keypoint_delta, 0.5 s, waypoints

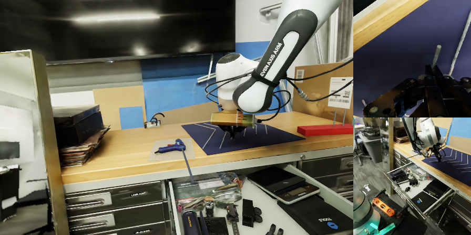R 221 258 699, 17 89 42, -92 -1 40, 2. Camera 298, -2 23 97, 100 7 0

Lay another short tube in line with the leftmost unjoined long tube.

R499516504498498505507498502
